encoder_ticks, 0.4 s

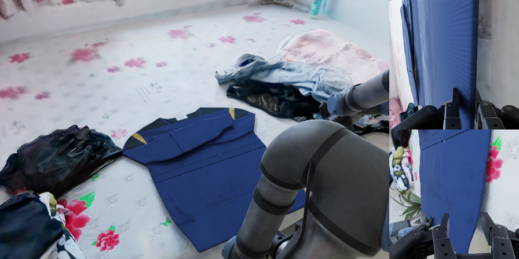R joints -116 -92 -138 -72 143 -39, 269 -349 110, 6 86 -51, -3 -51 -86, 43. L joints -172 -126 -154 30 148 23, 136 1 37, 86 -6 -50, -50 4 -86, 18. Camera -208 392 866, 66 -36 -66, -47 -88 0
729,1001,473,1228,3675,1599,43,90,617,291,2394,3730,2304,18

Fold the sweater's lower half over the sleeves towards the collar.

729,1001,473,1228,3675,1599,42,86,722,283,2293,3731,2299,0
